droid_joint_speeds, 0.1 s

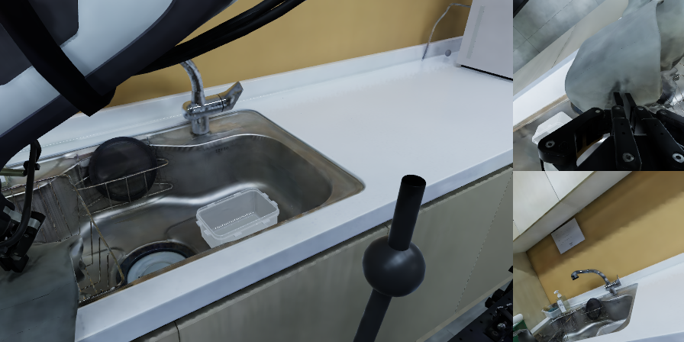R joints 64 27 -11 -91 -12 118 98, 441 523 422, 22 -15 -97, 62 79 2, 8. Camera -5 475 759, 71 -47 -53, -55 -83 0

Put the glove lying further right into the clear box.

[-0.20, -0.53, -0.05, -0.52, 0.01, 0.01, -0.32, 1.00]
